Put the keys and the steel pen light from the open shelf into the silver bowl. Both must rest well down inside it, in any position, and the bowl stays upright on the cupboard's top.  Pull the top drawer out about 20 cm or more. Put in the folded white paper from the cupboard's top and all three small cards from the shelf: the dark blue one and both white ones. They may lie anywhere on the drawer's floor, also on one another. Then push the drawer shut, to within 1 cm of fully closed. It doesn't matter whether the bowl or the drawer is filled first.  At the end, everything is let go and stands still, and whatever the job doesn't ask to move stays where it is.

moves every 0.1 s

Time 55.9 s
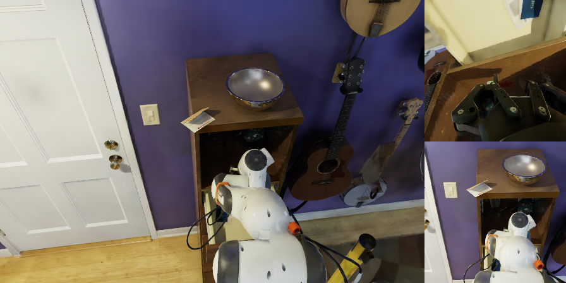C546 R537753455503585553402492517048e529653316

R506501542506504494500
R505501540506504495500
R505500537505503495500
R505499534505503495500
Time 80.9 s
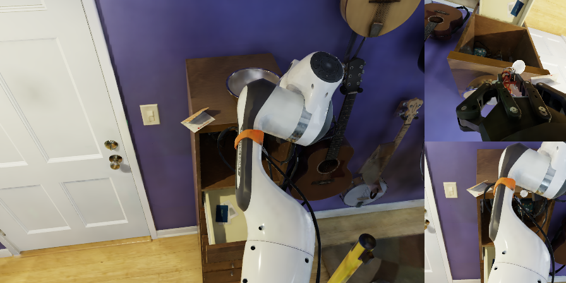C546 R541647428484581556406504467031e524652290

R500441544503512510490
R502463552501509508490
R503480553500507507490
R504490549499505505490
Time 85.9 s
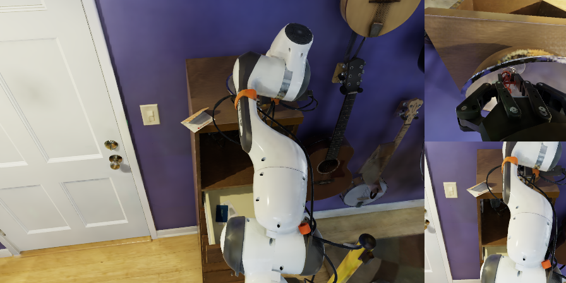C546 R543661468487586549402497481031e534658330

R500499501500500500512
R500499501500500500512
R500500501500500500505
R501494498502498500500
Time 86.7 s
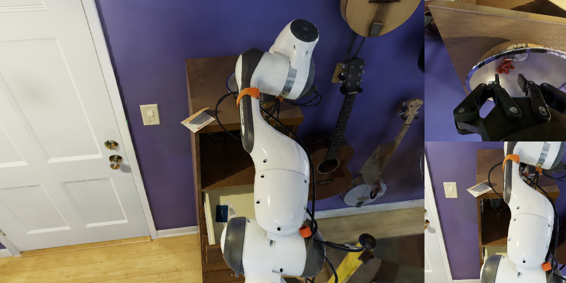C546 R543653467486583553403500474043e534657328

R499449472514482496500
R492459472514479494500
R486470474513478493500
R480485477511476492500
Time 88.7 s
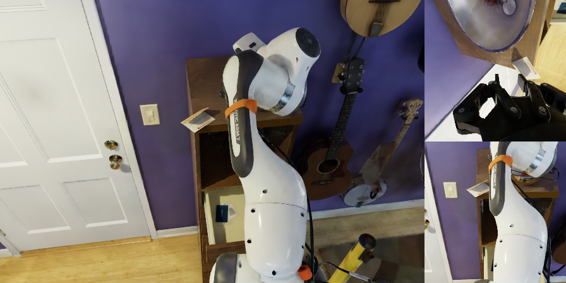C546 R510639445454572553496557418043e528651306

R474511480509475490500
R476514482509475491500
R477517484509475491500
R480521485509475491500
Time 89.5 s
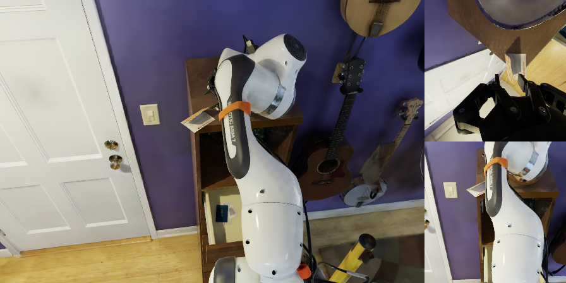C546 R500646441448574542538565434043e527651305

R495516491504489498500
R495515491504490498500
R495512491503492499500
R495512492503493500500
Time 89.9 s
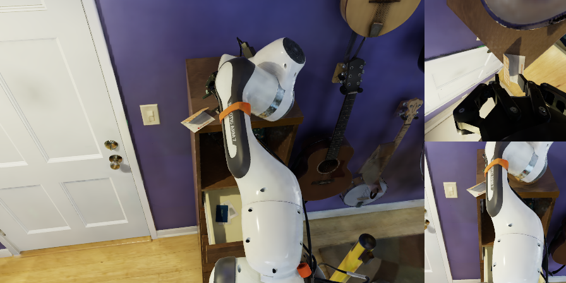C546 R500650441447575540547565441043e528651305

R496512492502493500500
R496513492503493500500
R496510492502495500500
R496507492501497501500
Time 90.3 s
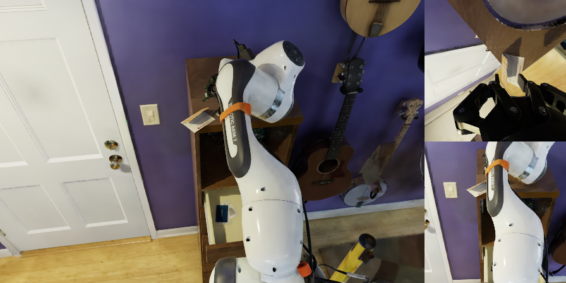C546 R499653440446575538551566445043e528651305

R497504492
R497503492
R497503493
R497504493
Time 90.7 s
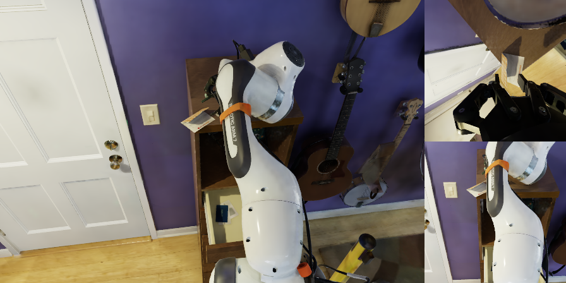C546 R499653440446575538552566445043e528651305

R498503494
R499502496
R499501498
hold
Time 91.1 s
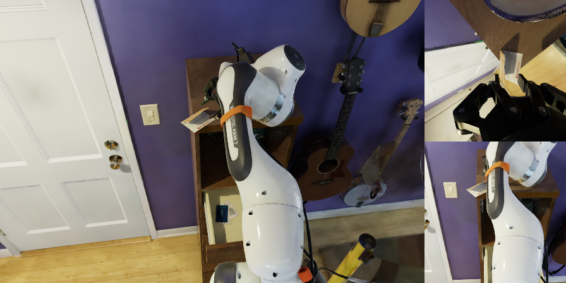C546 R499654438444574537551566445043e527651303

R500500502
R500499504
R500499504
R500499503
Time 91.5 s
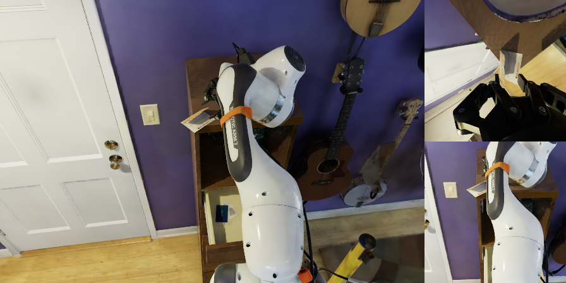C546 R499654438444574538551567446043e527651302

R499499503
R499500502
hold
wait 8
R496503503500500500488
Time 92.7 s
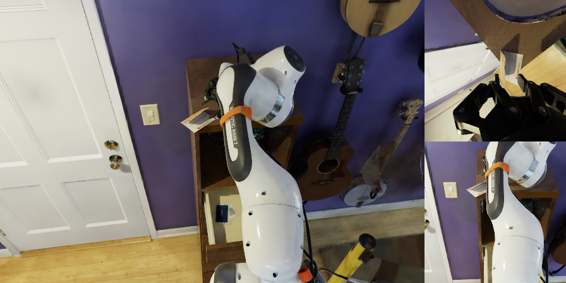C546 R499654438444574538551567446041e527651303

R493507505500500500488
R488513508500500500491
R485517509
R488515506
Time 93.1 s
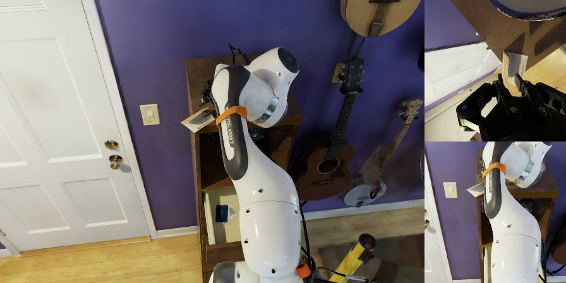C546 R495657441444573538551567446030e527651304

R490515504
R492513503
R493512503
R493511502
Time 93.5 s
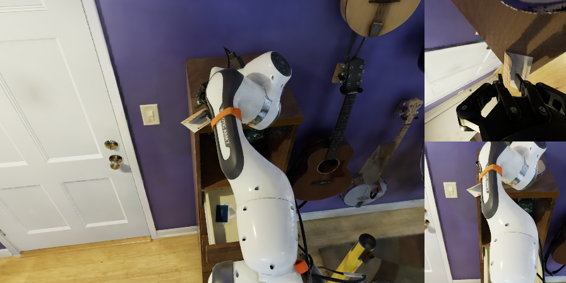C546 R492660443444573538551567446030e527651304

R494510502
R494510501
R495510501
R495510501
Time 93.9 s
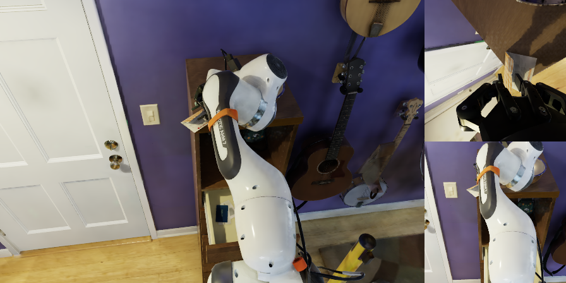C546 R490662444444573538551567446030e526651304

R496508501
R498506500
R500504499
R501503499
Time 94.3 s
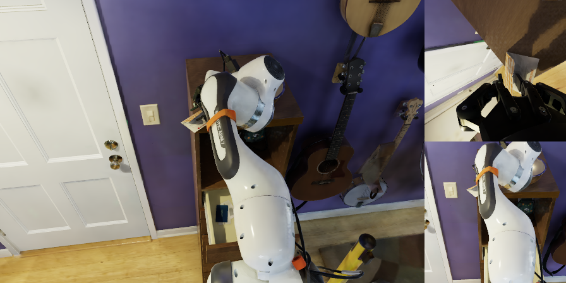C546 R489663444444573538551567446030e526651305

R501503498
R501503498
R501502498
R501501498
R501500498
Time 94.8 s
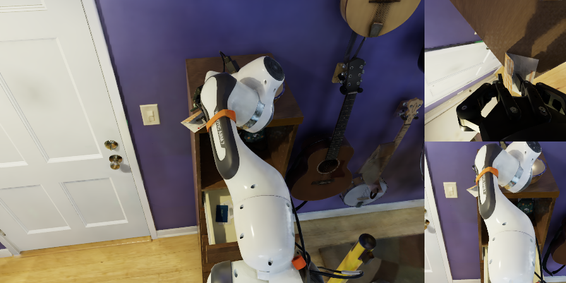C546 R489664445444573538551567446030e526651304

R501500498
R501500498
R501500498
hold
hold
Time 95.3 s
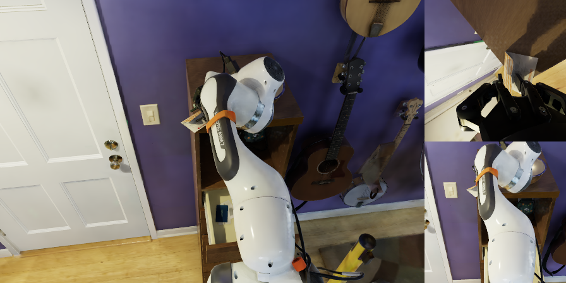C546 R489664444444573538551567446030e526651304

hold
hold
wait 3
R500500501500500500470
R500499501500500500470
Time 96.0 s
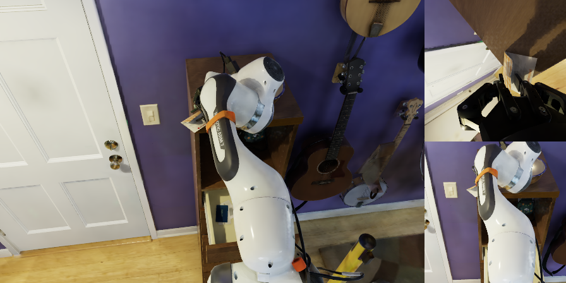C546 R489664444444574538551567446022e526651304

R500500501500500500473
R500500501500500500482
R500500501500500500491
R501504498
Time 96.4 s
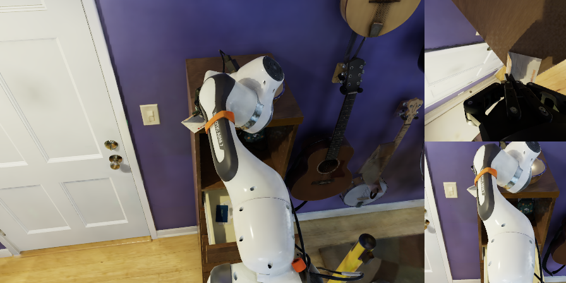C546 R489663444444573539551567446002e526651303

R502497497
R502488496
R504476489498500499498
R506463482497501498498
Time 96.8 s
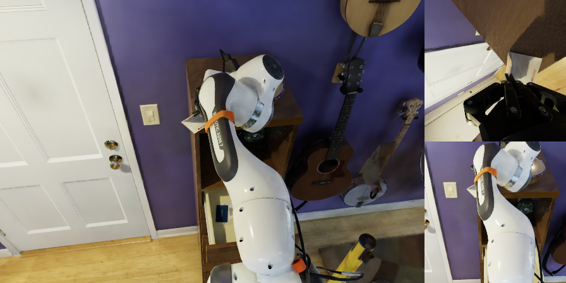C546 R489661443445574539551567445002e526651303

R512467470496505497498
R517476460494508496498
R520487453493510495498
R523499451492512495498
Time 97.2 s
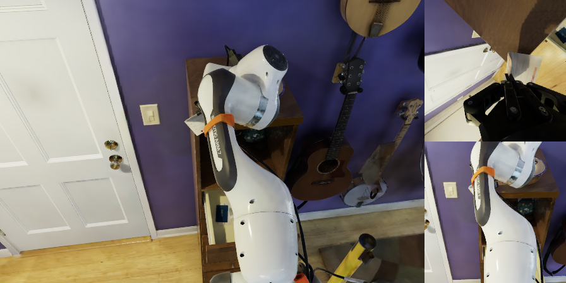C546 R493654434452578540549562438002e526651298

R525510451492514496498
R524516455492514496498
R525526463491516497498
R526534470491517497498
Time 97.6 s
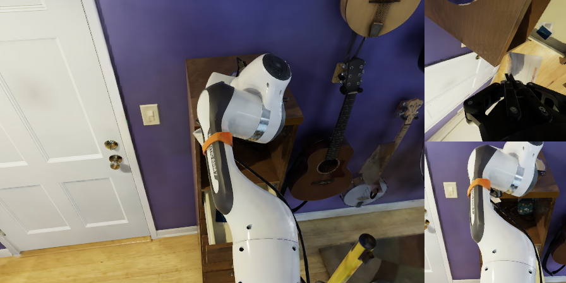C546 R501658423461583540541554426002e524652287

R522534479492515498498
R521537487494516498498
R521538495495517499498
R520537499496517499498
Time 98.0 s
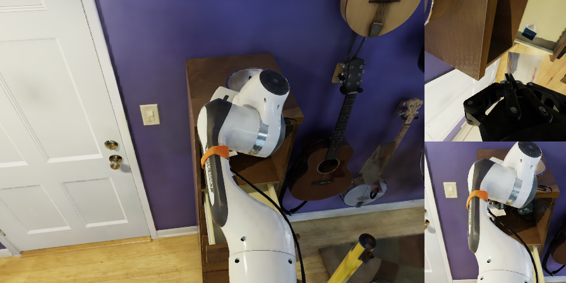C546 R507669420469587538529547416002e522653282

R521539502496518499498
R522540503496518499498
R521538503496517499498
R521538503496518499498
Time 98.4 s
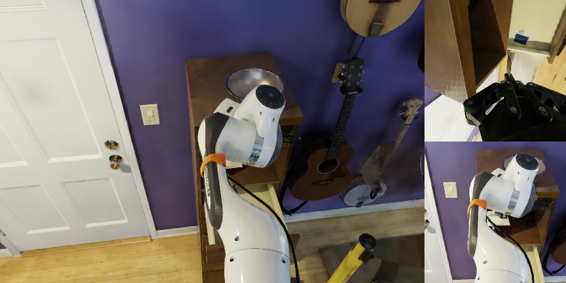C546 R513682421477590537514541410002e520653280

R522538504497518499498
R521536504497518499498
R521537504497518499498
R522537504497518499498
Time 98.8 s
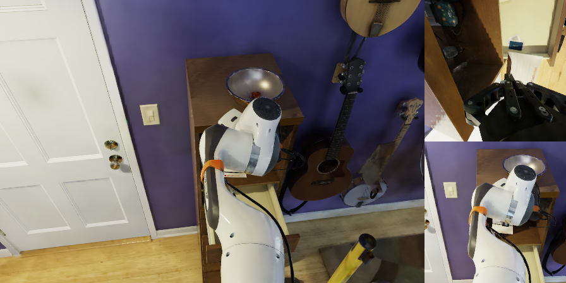C546 R519695422484592535497535406002e518653280

R522536504497518499498
R522537505497518499498
R522538506497518499498
R522538508498517500498
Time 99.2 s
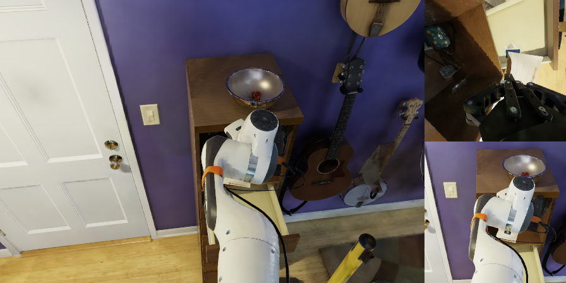C546 R526708422491594533481531407002e516653281

R522539509498518500498
R523539510498518501498
R522539510498518501498
R522539510498518501498
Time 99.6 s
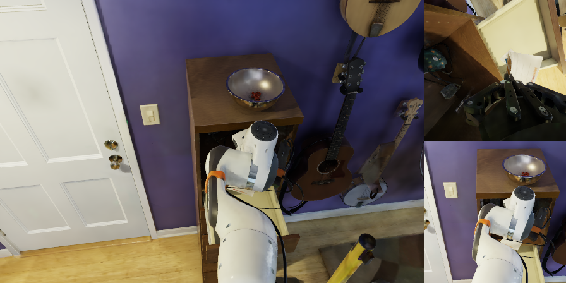C546 R532721424496595531464527411002e516653285

R522539511498518501498
R522538511498518501498
R522539511499518501498
R522539511499518501498
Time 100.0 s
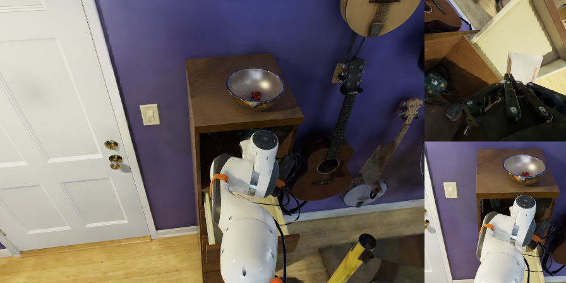C546 R539734425500596528447524418002e516652290

R522538511499518501498
R522539511499518501498
R522539512500519501498
R521538512500518500498
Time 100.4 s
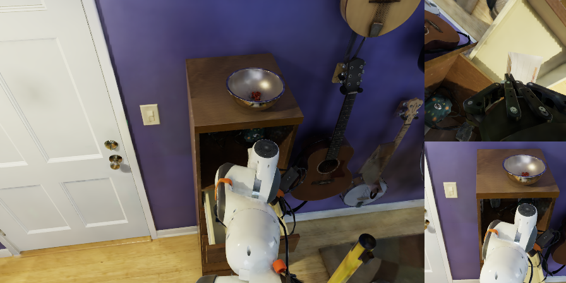C546 R544745426504597526435522428002e518652296

R520539513501519499498
R519540513502520497498
R515532512502516497498
R513532512503516495498
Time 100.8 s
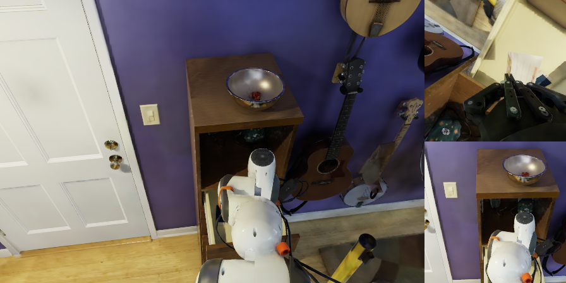C546 R551759428512596524422524443002e521652305

R513531513504517493498
R512531513505519491498
R510532513506519490498
R508530513506518489498
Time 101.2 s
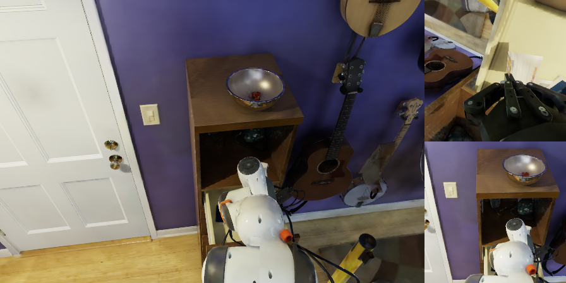C546 R554769429528593524416535458002e525652312

R507527514507517489498
R506523515507516489498
R506520516507515489498
R507516516506515489498
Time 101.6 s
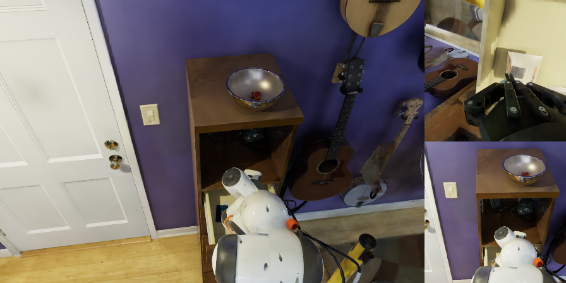C546 R555777430541588524416547471002e529653318

R507513516505514489498
R505508516504512491498
R504506515504510491498
R503504515504509492498
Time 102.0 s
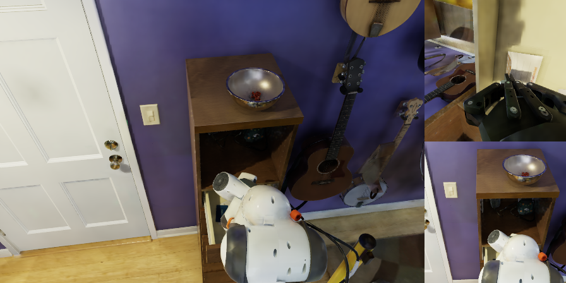C546 R556782431553582522419556483002e534656325

R504504513503508491498
R504503512503508492498
R504504512502508492498
R504504512503508492498
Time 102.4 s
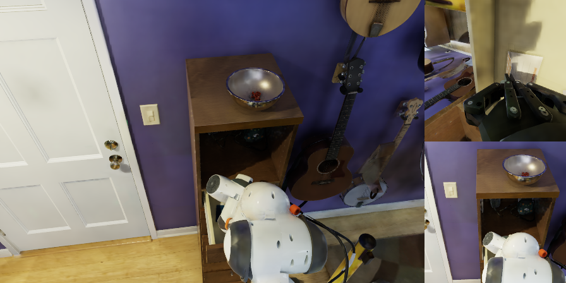C546 R556784432560578521422562490002e536658329

R504503511502506494498e502508518
R504501511501504496498
R506498510501503497498
R507495509501502497498
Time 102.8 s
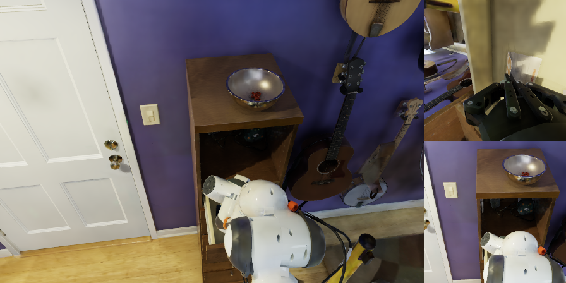C546 R555786433562576520424564493002e536659332

R507495508501502497498
R507495507501502497498
R505496506
R503498504
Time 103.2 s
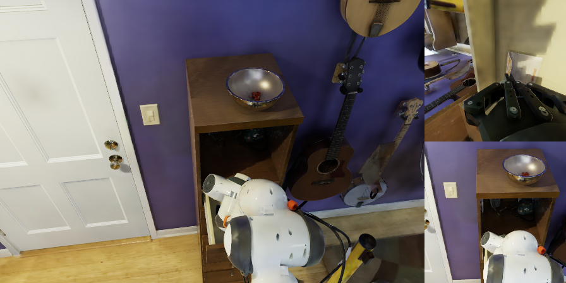C546 R557785434564574520425566494002e536659333

R501500502
hold
hold
hold
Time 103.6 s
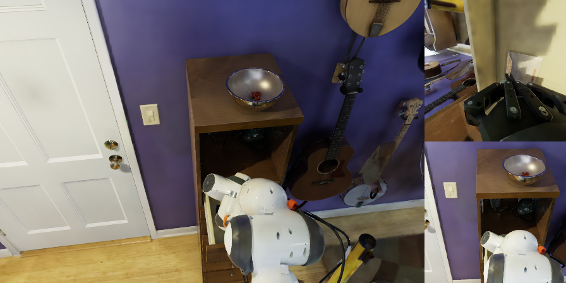C546 R557785435564574519425566495002e536660334

hold
hold
R500499499500500500528
R500499499500500500528
R500499500500500500525
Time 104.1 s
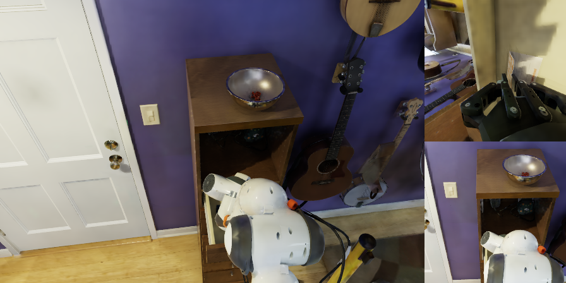C546 R557785435564574519425566495018e536660334

R500499500500500500517
R495493498500500500508
R490487496
R480476494500499502500
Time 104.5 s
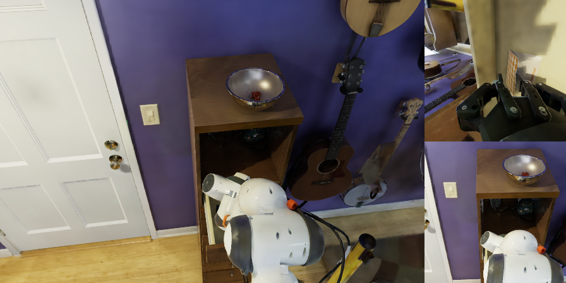C546 R556784435564574520425566495030e535659333

R472466491499499503500
R467458493499496509500
R465453495500493513500
R469456499501490519500
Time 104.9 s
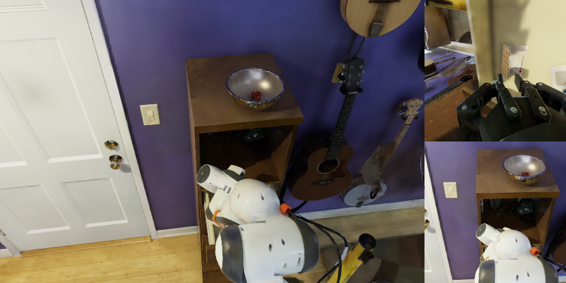C546 R546774436556580522419559493030e530656326

R474460501502488522500
R478464502502487524500
R482466504503487524500
R482467506504487524500
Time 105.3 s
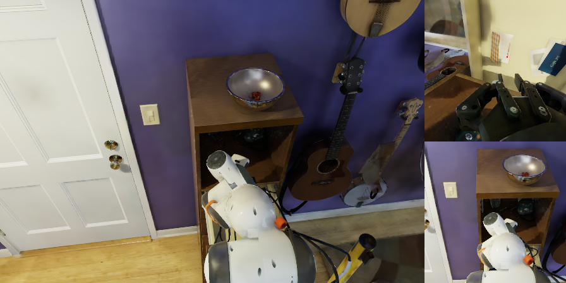C546 R537763439532591527409537484030e525653315

R481467508505487524500
R479467509505487524500
R478467509505487524500
R478468511505487522500
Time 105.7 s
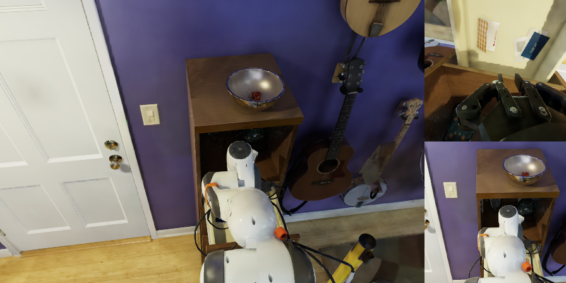C546 R531755441505595532404514475030e523652310

R480468512505488521500
R484474510504490517500
R487478508503491514500
R492485505502494509500
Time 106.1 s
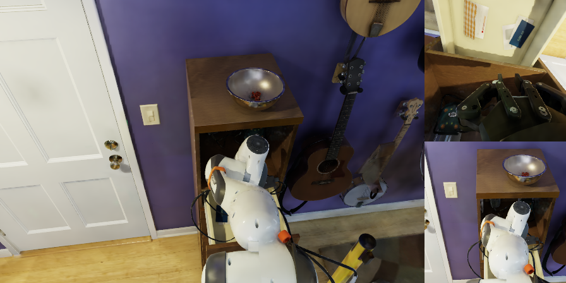C546 R526748444487593534406499467030e524652309

R495490503501496505500
R497494502501497503500
R498496501501498502500
R499497501501498502500
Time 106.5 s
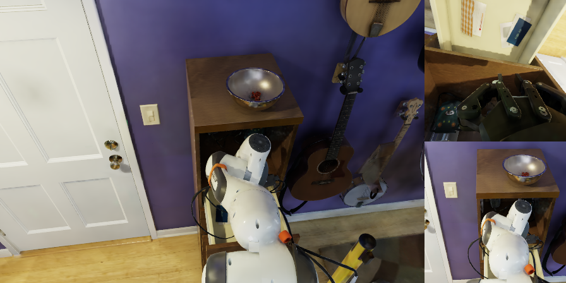C546 R525747444485593534406497465030e524652309

R500497501501498502500
R501497501
R501497501
hold
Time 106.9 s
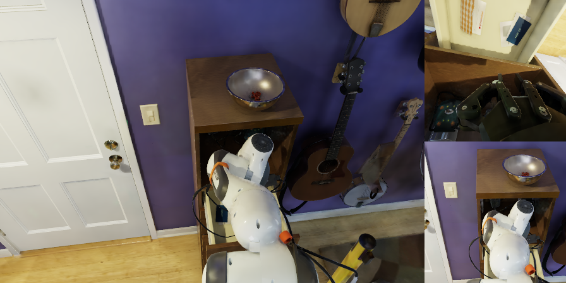C546 R525746445483592535407496464030e524652309

hold
hold
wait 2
R499501500499502502500
R498501500499504504500
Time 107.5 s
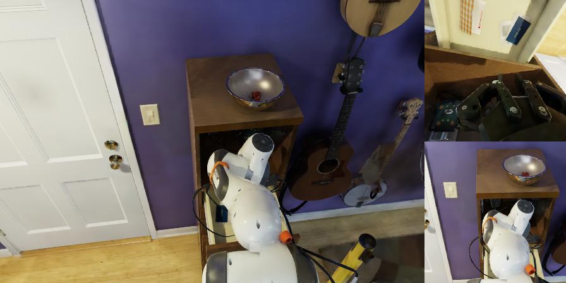C546 R525746444482592535407495464030e524652309

R497501501498507508500
R497501501496510510500
R497502502495514514500
R496502504493517516500
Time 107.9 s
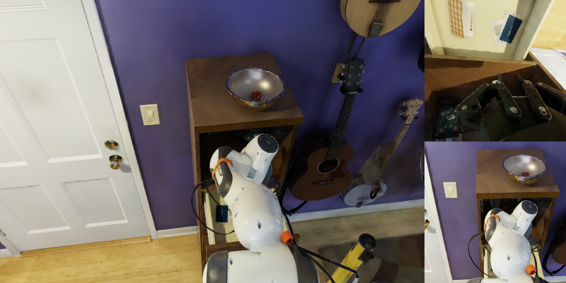C546 R523746444475591534405484472030e525652309

R495503505493519518500
R495504506492520519500
R495504506491520519500
R495504506491520519500
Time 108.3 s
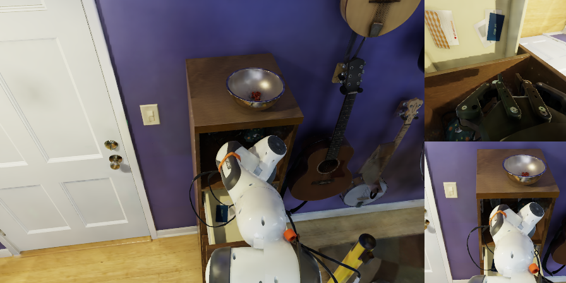C546 R521746444464587533407465491030e526652311

R496504507491520519500
R496504507490520519500
R497505507490520519500
R497505508489520519500
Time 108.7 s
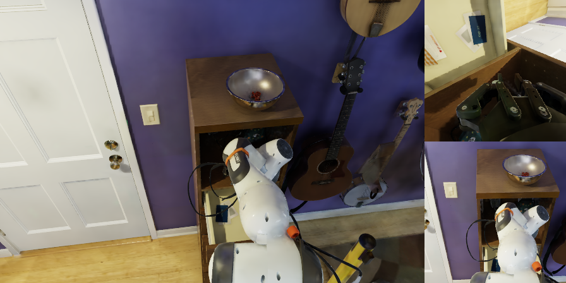C546 R518746446453581534416447510030e528652313

R497505508489520520500
R497505508489520520500
R496505508489519520500
R496506508488519519500
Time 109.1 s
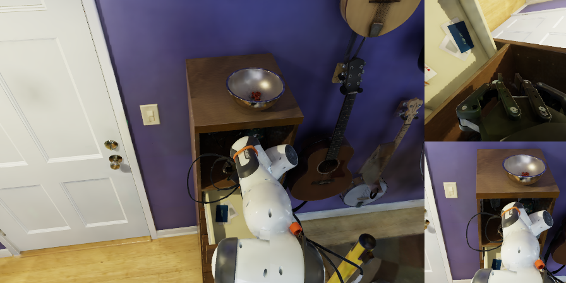C546 R516746447443574537431433528030e529653316

R496506509487519519500
R496506510487519520500
R496506511487519520500
R496507511486518520500
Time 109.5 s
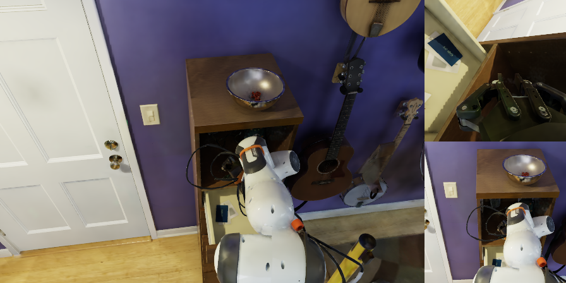C546 R513746450437567540449426543030e530653318

R495507512485518520500
R495507513485517521500
R494508514485517521500
R494508515484517521500
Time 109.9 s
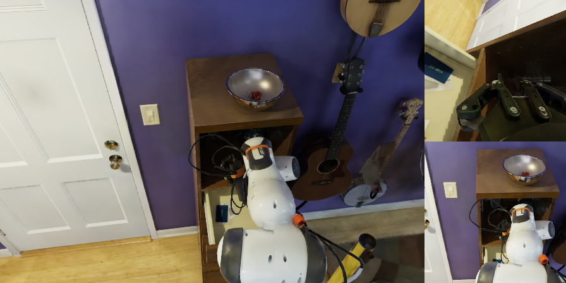C546 R510747453430557544475424559030e532655322

R493509516484516521500
R492509518483515521500
R490509520482514521500
R488510522482513522500
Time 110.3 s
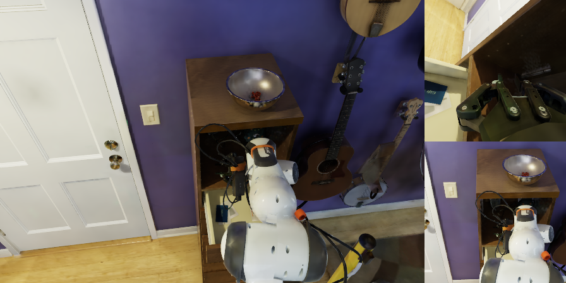C546 R507747458426548547499429571030e534656327

R486510525481512522500
R485511527481511522500
R485511528481510521500
R486511527482509520500
